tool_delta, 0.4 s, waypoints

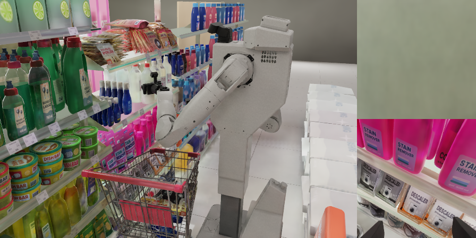R 26 733 2043, -87 49 -5, -12 -12 98, 51. L -200 500 2006, -55 0 84, 84 0 55, 82. Camera 301, 0 34 94, 100 0 0

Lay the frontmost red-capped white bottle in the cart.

R500500500500500500501 L527501498500499500460
